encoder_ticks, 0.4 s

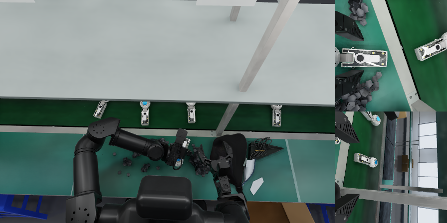R joints 49 -10 -5 -147 -9 18 5, 378 -223 164, 95 18 -26, 18 -98 1, 108. L joints -86 19 -116 -113 136 -1 65, 365 -76 33, 34 -13 -93, -35 -94 1, 69. Camera 38 -19 1224, 42 2 -91, 5 -100 0
2602,1933,1989,371,1941,2247,2100,108,1067,2264,724,762,3594,2041,2790,69

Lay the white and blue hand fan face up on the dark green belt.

2602,1933,1989,371,1941,2247,2100,108,1105,2260,737,798,3567,2062,2790,28
